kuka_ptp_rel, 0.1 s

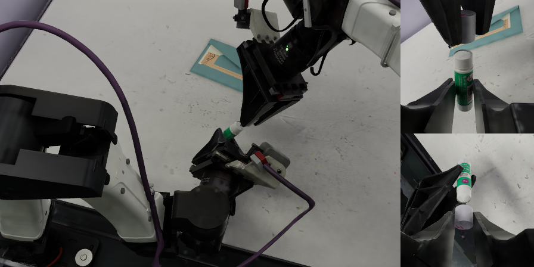R joints 38 113 106 -73 -33 -1, 248 1 169, -19 53 -82, 61 -59 -53, 19. L joints -79 106 29 75 -75 30, 227 35 114, 100 -7 0, -6 -85 -52, 19. Camera -120 -10 702, 50 13 -86, 26 -97 0

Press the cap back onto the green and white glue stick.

R: PTP_REL {A1 0.18, A2 -0.06, A3 -0.66, A4 0.78, A5 0.04, A6 0.23}
R: GRIP(0.0)
L: GRIP(0.0)
